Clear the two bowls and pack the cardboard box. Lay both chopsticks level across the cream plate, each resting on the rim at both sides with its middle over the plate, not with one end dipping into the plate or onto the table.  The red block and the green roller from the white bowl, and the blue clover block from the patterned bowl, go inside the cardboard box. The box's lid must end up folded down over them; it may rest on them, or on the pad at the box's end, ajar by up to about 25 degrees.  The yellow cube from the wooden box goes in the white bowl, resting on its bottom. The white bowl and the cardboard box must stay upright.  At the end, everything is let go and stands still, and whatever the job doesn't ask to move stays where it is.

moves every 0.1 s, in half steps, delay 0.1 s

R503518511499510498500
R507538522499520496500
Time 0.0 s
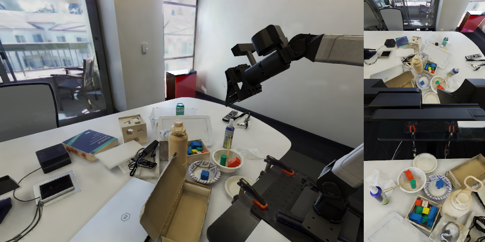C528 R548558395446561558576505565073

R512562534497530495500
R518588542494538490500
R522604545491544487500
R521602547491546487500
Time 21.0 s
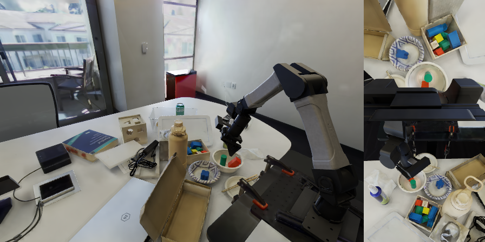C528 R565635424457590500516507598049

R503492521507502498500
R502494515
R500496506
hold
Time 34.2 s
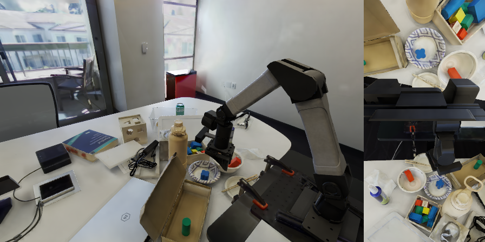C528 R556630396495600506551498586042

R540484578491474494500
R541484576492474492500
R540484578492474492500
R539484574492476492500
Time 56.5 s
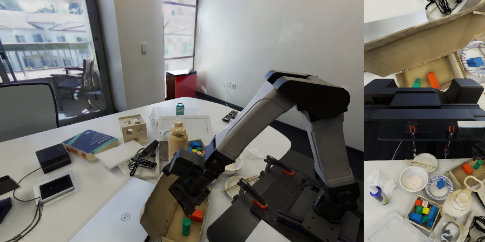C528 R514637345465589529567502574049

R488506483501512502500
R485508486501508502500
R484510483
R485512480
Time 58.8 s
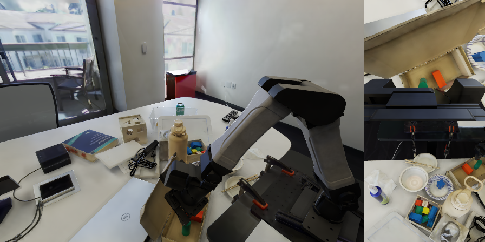C528 R511641341467589532571501571053

R489522501
R485514502
R483512502
R485512502
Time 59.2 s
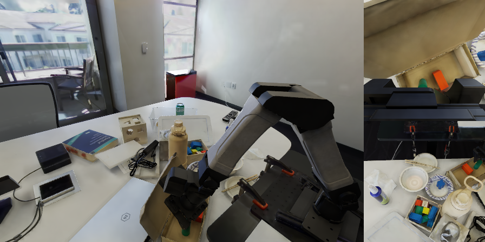C528 R511645341468589532571500571053

R489516503
R493518504
R493518504
R491512504
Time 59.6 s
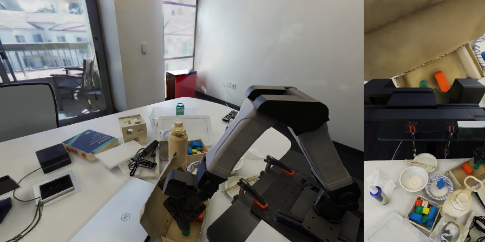C528 R511648341468589532571500571053

R491506504499500504495
R491500504499500504495
R491498504499500504490
R493500504500500502490
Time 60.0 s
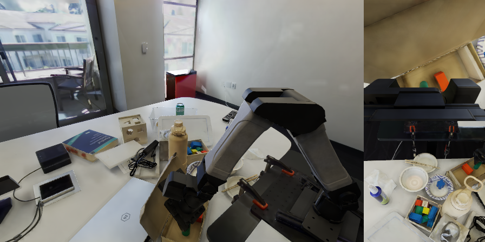C528 R510649341467589532571501571046

R495500505500500502490
R495500503500500502490
R500500500500500502490
R502502499500498500490
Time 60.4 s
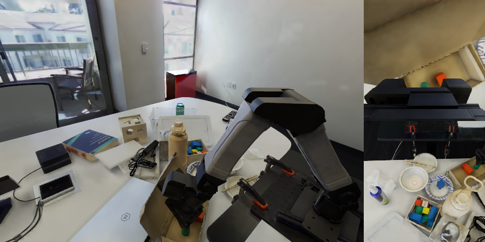C528 R509648341466588532571502571027

R502502499500498500490
R504502499500500498495
R506502500499500498495
R506502500499500498495
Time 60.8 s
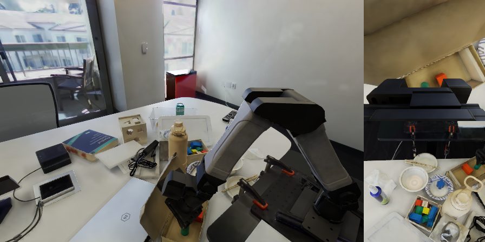C528 R509648341465588532571502571027

R506502500499500498505
R507502498
R507502498
R506502500
R506502500
R506502500
R506502500
R506502501
R504502501
hold
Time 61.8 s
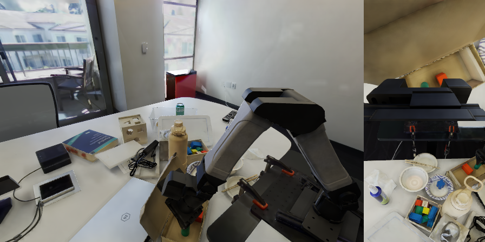C528 R509649341466589531571502571027

R508494500
R515486500
R521488499
R527488499
R523488500
R519488499
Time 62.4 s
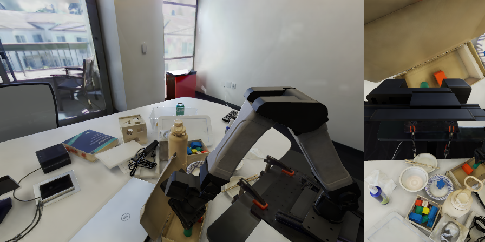C528 R512649340466589531571502571027

R515492500
R510498501
R508498500
R508496500
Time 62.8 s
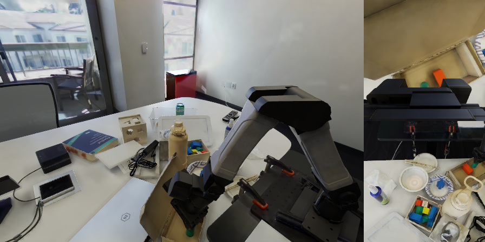C528 R513649340466589531571502571027

R508496500
R508496500
R508496500
R508496500
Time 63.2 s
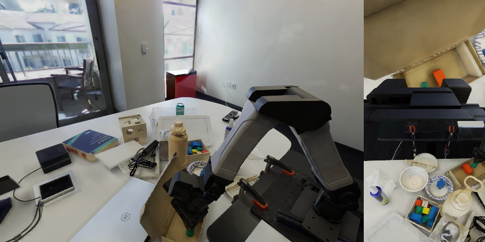C528 R513649340465588531571503571027

R508496500
R508498500
R506498500
R504498501
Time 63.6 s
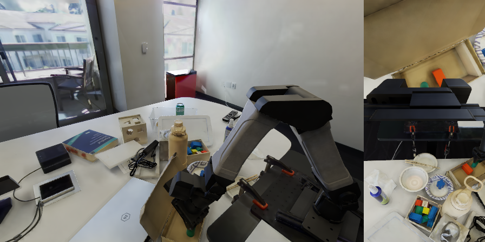C528 R514649340465588531571503571027

hold
hold
hold
hold
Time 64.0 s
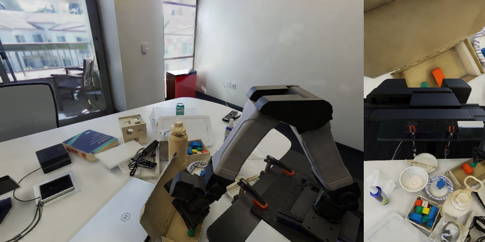C528 R515649340466589531570502571027

R496498501
R496498501
R496498501
R494498500
R494498500
R494498500
R494498500
R494498500
R494498500
R494498500
R494498500
R494498500501500502516
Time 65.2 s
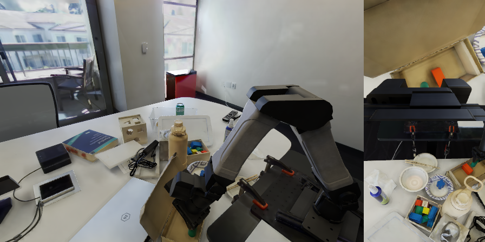C528 R515649340467589531570501571027

R494498500501500502516
R494498500501500502513
R494496500
R494496500
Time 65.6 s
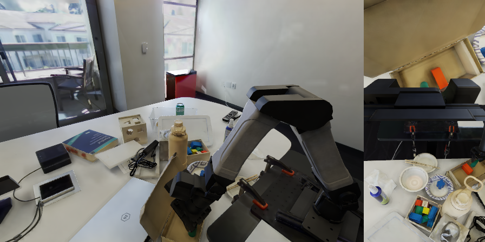C528 R515649340467589531570501571044

R494498500
R489474501
R483450502
R487420503501494504500
R490396506502488507500
R505416530502482507500
R522448553503478503500
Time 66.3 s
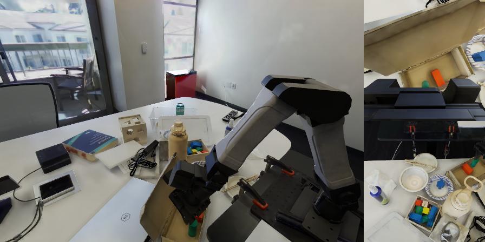C528 R512634341460586531567504574044

R539490574500476498500
R546512578501472494500
R535508575500468500500
R517496572502466507500
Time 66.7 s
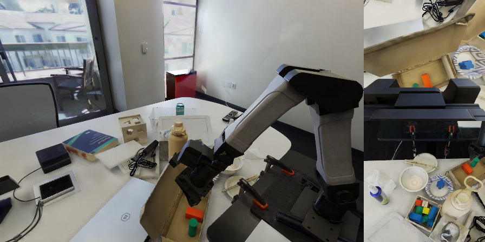C528 R519634355461588529562502579044

R507488572503464511500
R502488573503464513500
R506490574503464513500
R511492573501464511500
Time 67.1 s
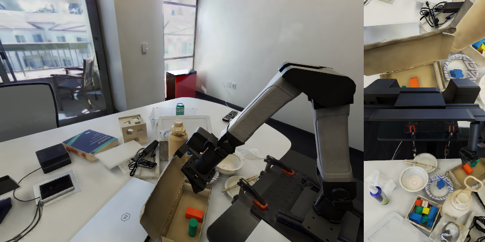C528 R522632369454586525552503585044

R513494571502464509500
R511494571502464509500
R504492573503464511500
R501494577503464511500
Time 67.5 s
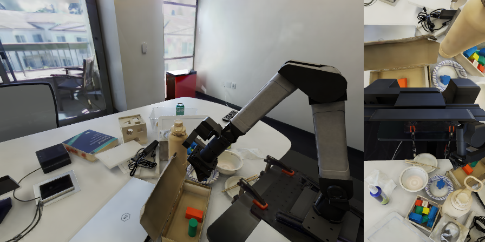C528 R525631381450584520543504590044

R506502574502464509500
R514512567499464504500
R519518563498464501500
R522518561496464501500
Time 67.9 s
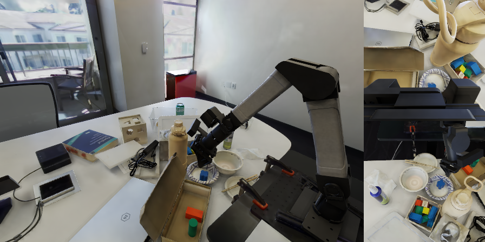C528 R526628396442580517531502595044

R522516561496464501500
R522516559495466503500
R523518557495466503500
R521520555493466502500
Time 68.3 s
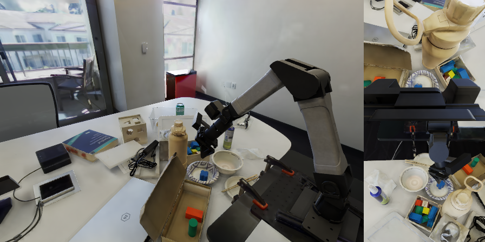C528 R530627412438577511517500599044

R521522555493466502500
R523520555493466502500
R524520553491466502500
R524522551491468502500
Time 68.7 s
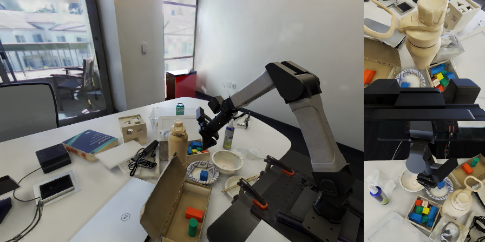C528 R533626427435576504504498600044

R525524550491468502500
R525528541489468501500
R518530517487474501500
R509536506487478501500
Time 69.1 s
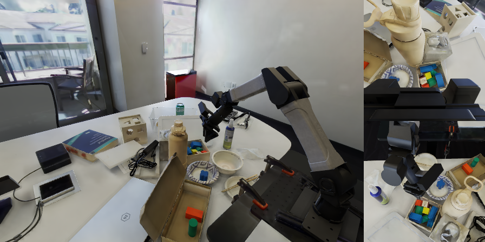C528 R535625439433575499493496600044

R500542498485480500500
R494546507487484501500
R493544504489486501500
R492542492488490499500
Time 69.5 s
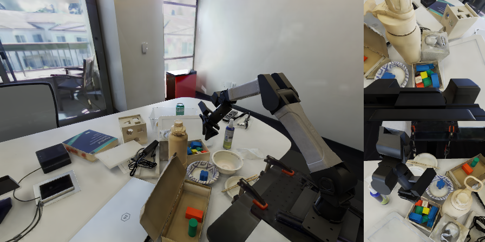C528 R535628445433574492485496599044

R491540487488494499500
R488540489490496499500
R488542489490498499500
R488542491490498499500
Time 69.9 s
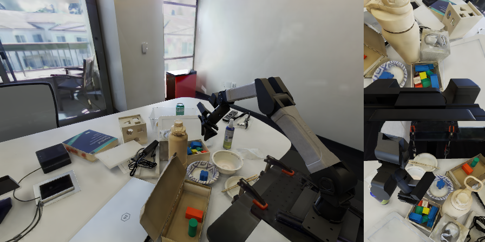C528 R534629446434574491483497599044

R486542490490498499500
R486538488492498500500
R489534485490498499500
R492530482490498499500
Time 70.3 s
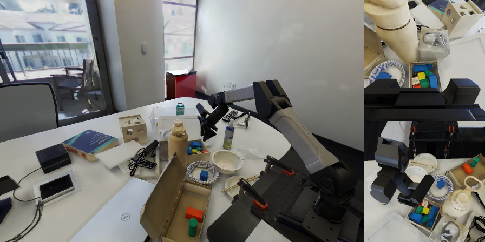C528 R533631447434574491483497599044

R492530482492498500500
R495532480490498499500
R495532480490498499500
R494530482492500500500
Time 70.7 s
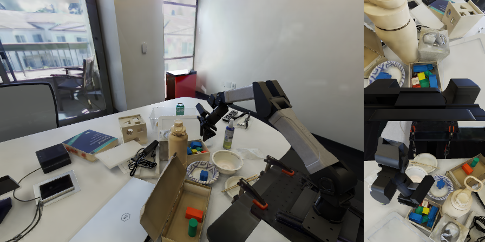C528 R533632447433574490483498598044

R495522486494500500500
R498508493
hold
hold
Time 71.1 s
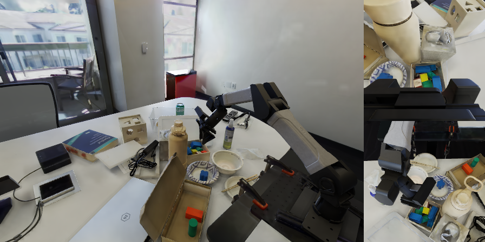C528 R532635445434574487482501598044

hold
R501498504
R500496506
R501496504
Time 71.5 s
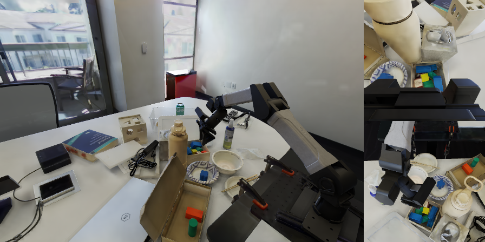C528 R532635444434574487482502598044

R501496504
R501496502
R501494502
R501494502
R501494502
R500494502
R500494502
R500494502
R500494502
R500494502
R500494502
R486506499502498500500
R474518496502496500500
R464530495502494500500
R452542494504494501500
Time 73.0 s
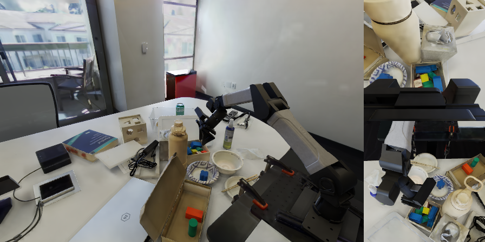C528 R531635444433573487482501598044

R451554492502492500500
R459560490500494498500
R473554493
R484546496
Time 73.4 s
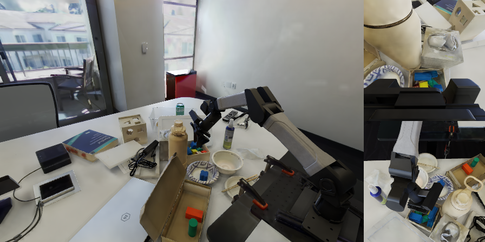C528 R524641443433573485478500597044

R487538503
R488538505
R489542503
R490542498
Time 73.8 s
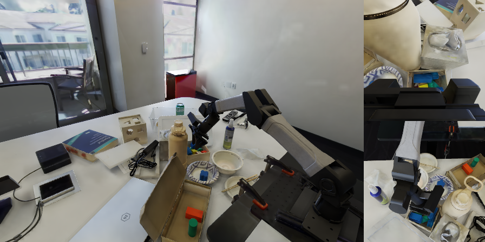C528 R522643443433573485478499598044

R490542498
R490542498
R492538500
R494534500
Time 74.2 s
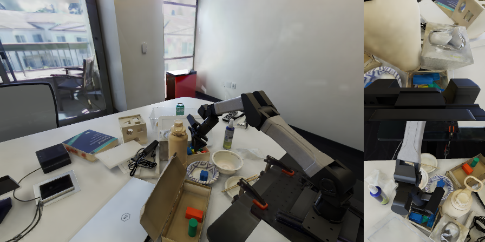C528 R522645443433573485478500598044

R496530501
R496526501
R496526499
R496526499
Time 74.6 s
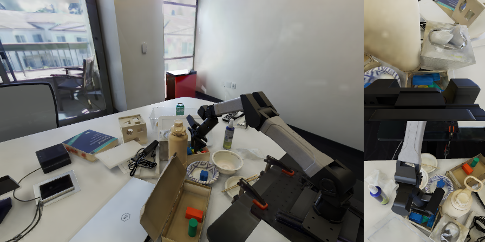C528 R521646443433573485478499598044

R499524498
R500518498
R502506500
R501498504
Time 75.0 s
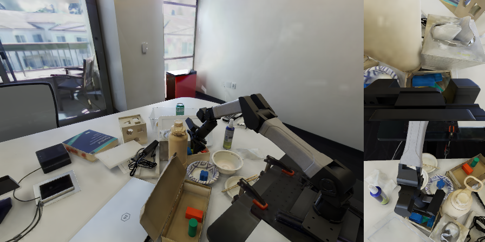C528 R521650442434574485478500597044

R501496504
R501496502
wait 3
R500498500500500500495
R500498500500500500495
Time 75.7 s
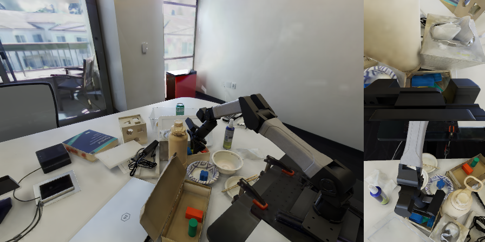C528 R521649443434574485478499598040

R500498500500500500490
R500498500500500500490
R500498500500500500490
R502498500500500500490
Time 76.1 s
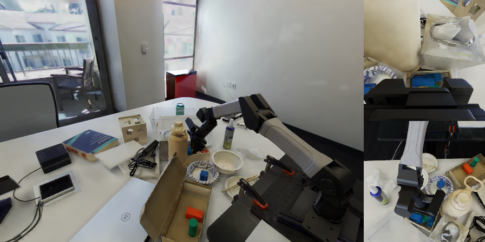C528 R521649443434574485478499598031

R500498500500500500495
R500498500500500500495
R500498500500500500495
R502498500500500500505
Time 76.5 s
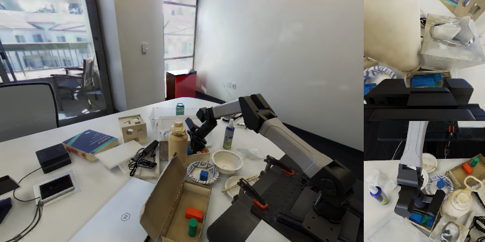C528 R521649443434574485478499598030

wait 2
R497484503501500502500
R494470509505500503500
R493456513507500506500
R491442518509500506500
R493416521510500509500
R494392523512498509500
R501372519514498512500
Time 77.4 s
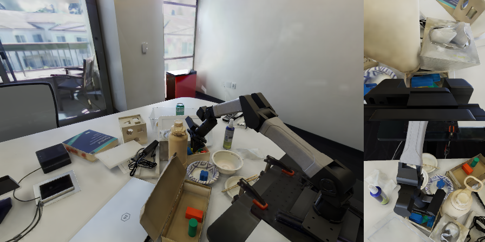C528 R520646443433573487478498597030

R509366513512498511500
R529370501512498511500
R543378492511498513500
R558416473505506505500
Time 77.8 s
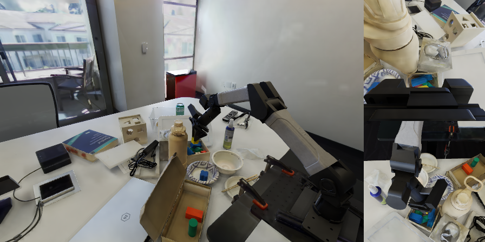C528 R524627444431572491479492597030

R561444472502512499500
R559476470500518494500
R559496471499522489500
R563506471498526485500
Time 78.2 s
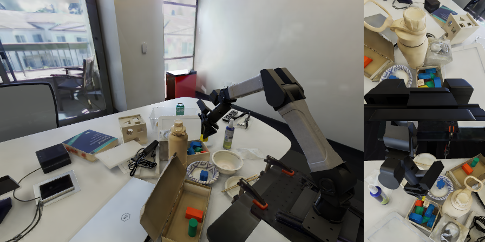C528 R534624436433574493485496599030

R568506476498528485500
R568500482500528485500
R568498484501530486500
R568498482501530486500
